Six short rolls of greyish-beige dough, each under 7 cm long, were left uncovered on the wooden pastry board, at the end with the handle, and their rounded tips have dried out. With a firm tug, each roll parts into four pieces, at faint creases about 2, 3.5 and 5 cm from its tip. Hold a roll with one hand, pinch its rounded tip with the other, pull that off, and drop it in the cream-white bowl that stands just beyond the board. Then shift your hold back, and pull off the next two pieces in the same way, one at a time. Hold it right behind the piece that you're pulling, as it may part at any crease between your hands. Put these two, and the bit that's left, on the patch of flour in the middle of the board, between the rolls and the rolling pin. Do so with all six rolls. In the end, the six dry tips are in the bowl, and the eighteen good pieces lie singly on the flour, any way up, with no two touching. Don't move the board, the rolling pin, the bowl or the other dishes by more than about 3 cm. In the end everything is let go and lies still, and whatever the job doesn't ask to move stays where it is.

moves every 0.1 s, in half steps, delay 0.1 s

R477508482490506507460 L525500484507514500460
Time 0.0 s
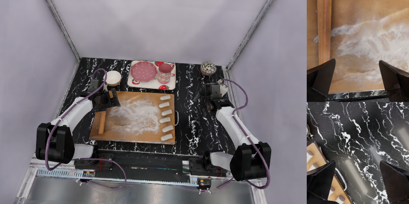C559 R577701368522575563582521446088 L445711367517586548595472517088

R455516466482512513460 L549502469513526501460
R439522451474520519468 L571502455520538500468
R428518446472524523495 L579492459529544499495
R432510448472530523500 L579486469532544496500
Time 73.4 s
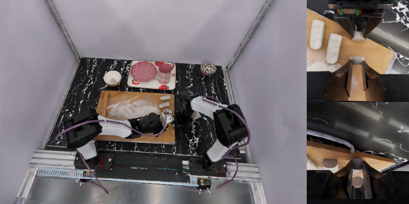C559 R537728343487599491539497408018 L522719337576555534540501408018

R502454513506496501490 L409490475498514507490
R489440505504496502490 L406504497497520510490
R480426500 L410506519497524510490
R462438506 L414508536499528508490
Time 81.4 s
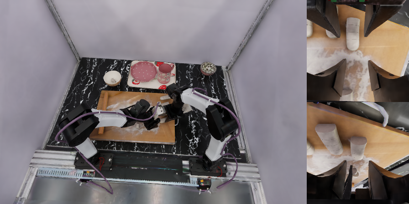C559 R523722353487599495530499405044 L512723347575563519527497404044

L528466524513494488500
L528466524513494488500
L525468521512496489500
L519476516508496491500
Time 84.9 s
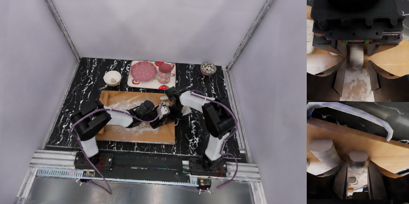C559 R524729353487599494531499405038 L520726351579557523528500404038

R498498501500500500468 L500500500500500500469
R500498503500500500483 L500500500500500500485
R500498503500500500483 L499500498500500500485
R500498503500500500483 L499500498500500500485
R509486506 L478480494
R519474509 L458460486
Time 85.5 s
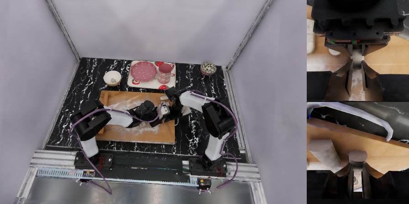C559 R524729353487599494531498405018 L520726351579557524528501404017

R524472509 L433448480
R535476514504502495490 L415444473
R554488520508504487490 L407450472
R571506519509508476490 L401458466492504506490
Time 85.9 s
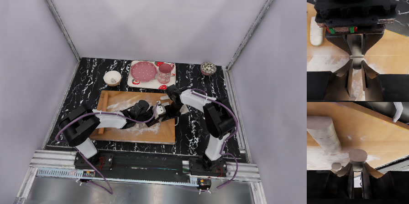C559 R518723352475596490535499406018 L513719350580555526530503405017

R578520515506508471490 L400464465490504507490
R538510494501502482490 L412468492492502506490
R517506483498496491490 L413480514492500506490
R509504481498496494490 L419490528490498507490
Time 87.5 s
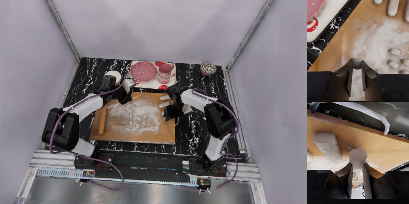C559 R524726353487599493531498405018 L472706381566560544555501416017

R497496502 L452474573496488498490
R497496502 L452474573497488500490
R497496502 L453476572497488500490
R497496502 L452478573496488498490
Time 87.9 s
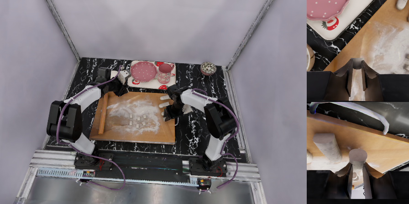C559 R524725353487599493530497405018 L464704395561561550563501422017

R497496502 L449480575496486498490
L446480575497486500490
L446484572497484500490
L446484575497484500490
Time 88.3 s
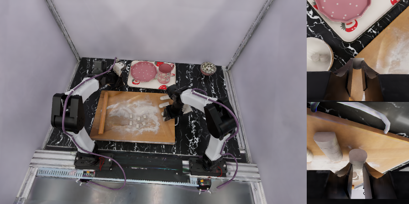C559 R524725353487599494530498405018 L458703406557561554568501427017

L443488574496482501490
L441490578496482501490
L437490576496480501490
L439490575493478500490
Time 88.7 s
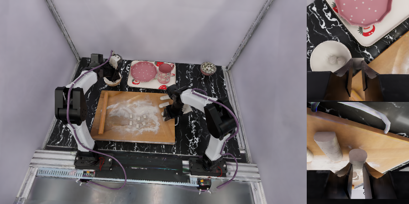C559 R524725353487599494530498405018 L450702420552561559574502433017

R500506500 L443506567494482499490
R500512500 L449520555494486499490
R500516500 L456532542493492498490
R500520500 L463528534494494499490
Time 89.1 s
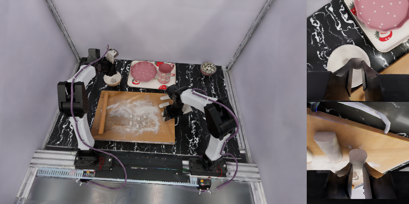C559 R524725353487599494530498405018 L444704429548562562578501437017

R502522499 L473520527
R502524496 L481512514
R504526495 L486508508
R504526492 L487506509
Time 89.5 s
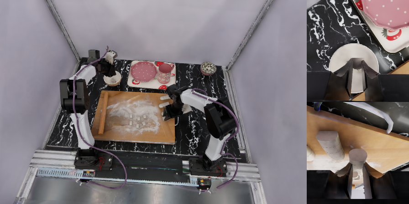C559 R523725354486599495530499405018 L441710432547564560579499439017

R506528491 L488514507
R506530488 L488522504
R506530488 L488528501
R508532487 L488526501
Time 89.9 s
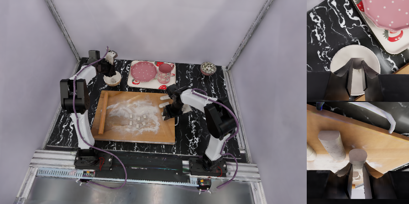C559 R523725355486599496530500405018 L441712432547563561579500439017

R506530488 L487516502
R508530487 L487510502
R507528490 L487504502
R508528487495500496490 L487504502
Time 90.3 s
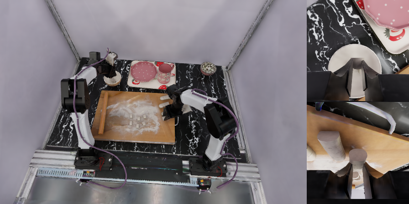C559 R523726355486599496530500405018 L441713432547563561579500439017

R507524490 L487504499
R504516495 L487504499
R500504500 L489506498
L493504500
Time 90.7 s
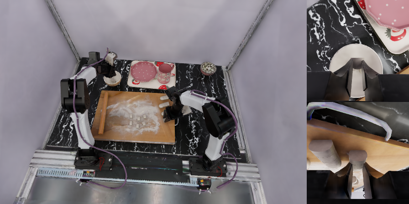C559 R524729353487599494530498405018 L440713433547563562580500439017

hold
L504502499
L504498499
L504496499
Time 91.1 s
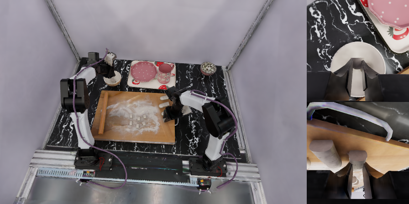C559 R524729353487599494530498405018 L439714433546564562580500440017

L504496499
L504496499
L503496500
L503496500
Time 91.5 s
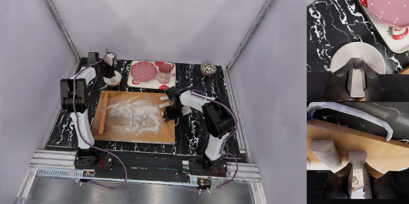C559 R524729353487599494530498405018 L439714433547563562580500440017

L503496500
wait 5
R500500500500500500528 L500498500500500500530
R500500500500500500528 L500498500500500500530
R500500500500500500525 L500498500500500500526
hold
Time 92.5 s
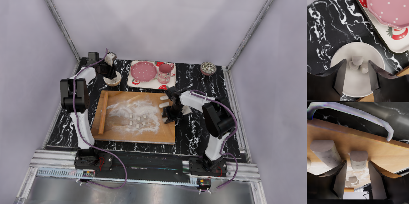C559 R524729353487599494530498405044 L439714433547563562580500439044

hold
hold
hold
R510492503 L505468494
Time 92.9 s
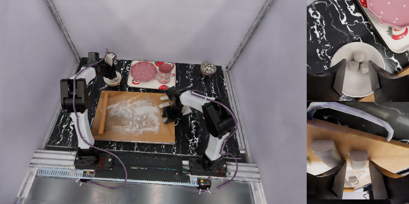C559 R524729353487599494530498405045 L439714433547563561580500439045

R520484507500498500500 L511440485
R529478509 L513416478
R526478508 L525414459504504499500
R520478510 L542420442509508498500
R512478509 L553442426506512498500
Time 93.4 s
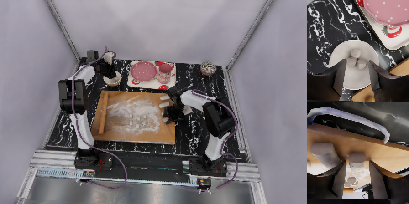C559 R526729353488599493531497405045 L441706429548563561579500439045

R506478508 L560474413502516499500
R505478511 L558490417502516499500
R505478511 L554496418503516498500
R505478511 L556492424506516498500
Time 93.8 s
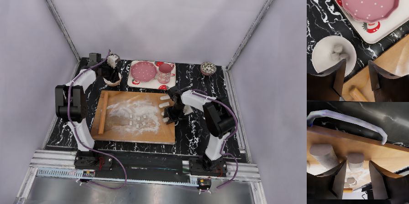C559 R527729353488599492532496405045 L449705416552564556575498434045

R501482512 L561486431510516497500
R499488508 L563484437510516497500
R498496504 L567490436510516497500
L567494439509516496500
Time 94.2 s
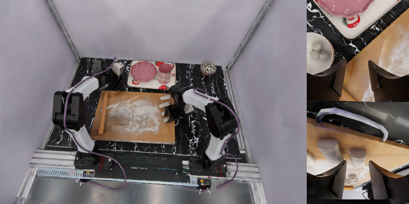C559 R527726354487599494532499405045 L459706403558564551568498427045

L567500439508514497500
L568500440506514495500
L568500440506512495500
L565500440506510495500
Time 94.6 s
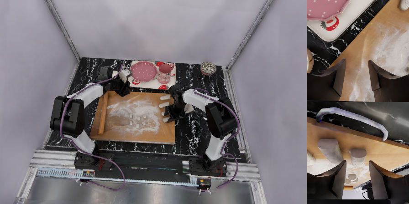C559 R527726354487599494532498405045 L468707394563563546561498421045

L563500441505510496500
L562502442506508498500
L560502446506506498500
L559506445506506498500
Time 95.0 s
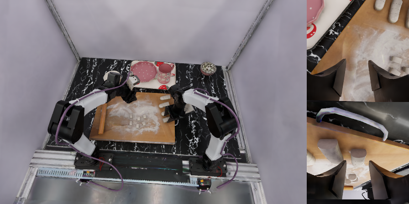C559 R527726354487599494532498405045 L479708383568561540552498415045

L557506446506504498500
L556506449506504498500
L558504447506504498500
L558504447505504496500
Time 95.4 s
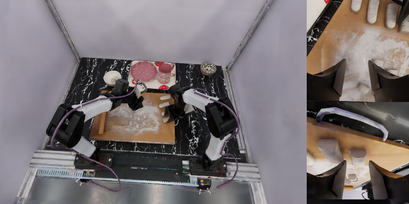C559 R527726354487599494532498405045 L490711372572561534545498411045

L558506447505504496500
L556506449506504495500
L558506447506504495500
L558504450506502495500
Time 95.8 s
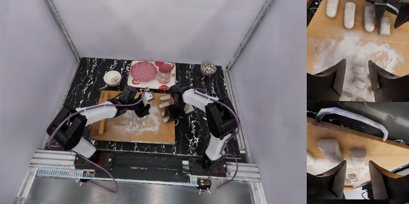C559 R527726354487599494532498405045 L500713361575560528537498407045

L563504454506502495500
L568506460506502495500
L566512464505502496500
L565530487502500499500
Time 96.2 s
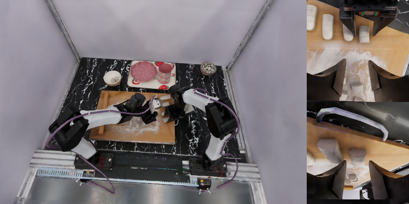C559 R527726354487599494532498405045 L512714350578558523528500404045

L560534508
L559526526505494496500
L556512533507494492500
L549496529508494491500
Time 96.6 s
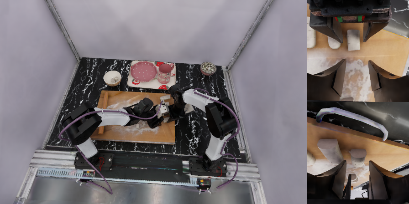C559 R527726354487599494532498405045 L518722349577561519526498403045

R500508500 L535498524507494492500
R500510500 L524502519507492492500
R500514500 L519508516505492494500
R500514497 L515512514504492495500
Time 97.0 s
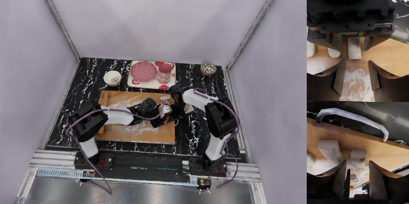C559 R527726355487599494532498405045 L521723351578559520526499403045

R502516496 L511514512503492498500
R502516493 L510516510503494498500
R504518492 L507518510503494498500
R504518489 L506516508503494498500
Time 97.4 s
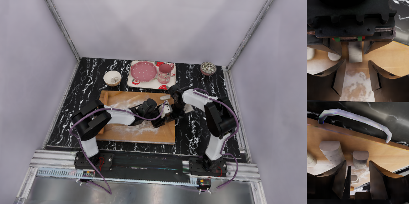C559 R526727355487599495532499405045 L523725351578559521526500403045

R504516489 L505512506503494498500
R506516488 L502508506502494499500
R506514488 L501508504502494499500
R506514488 L500510503500494500500
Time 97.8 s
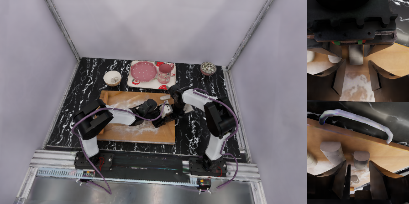C559 R526727356487599495532499405045 L523725352579557521526500403045

R506514488 L500510503501494502500
R506512488 L497510502501494502500
R504508492 L496508501
R502502496 L496504501
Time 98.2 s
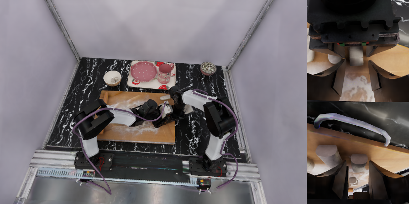C559 R527729354487599494532498405045 L524726352579557523527501404045

hold
hold
hold
hold
